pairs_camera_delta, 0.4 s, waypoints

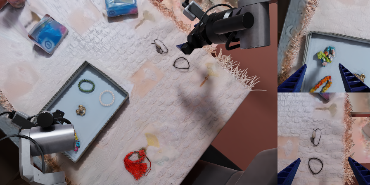R 173 -203 777, -41 -15 90, 65 -74 17, 103. L -320 124 782, -40 0 92, 45 -87 20, 71. Camera 861, 0 -22 -97

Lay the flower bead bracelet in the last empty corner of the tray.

R: position x=+0 y=+0 z=+0 grip=+1 | L: position x=+49 y=+54 z=-57 rotation rx=+1.4 ry=-0.4 rz=+10.3 grip=+22
